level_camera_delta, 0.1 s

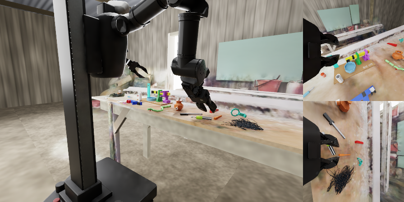R 322 206 824, 58 68 45, 65 -5 -76, 40. L -53 20 1385, 78 57 27, -58 82 -7, 38. Camera 258, 0 18 98, 100 0 0

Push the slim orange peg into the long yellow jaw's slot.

R505503499501500501501 L500500500500500500501
